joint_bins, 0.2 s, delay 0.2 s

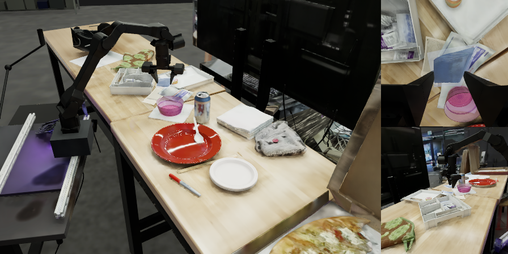R joints 27 128 114 -72 -5 -48, 396 213 84, 2 10 -99, 96 -27 -1, 55. Camera 312 -1167 718, 13 83 -54, 99 -15 0

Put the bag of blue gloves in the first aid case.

128 128 127 129 128 128 150
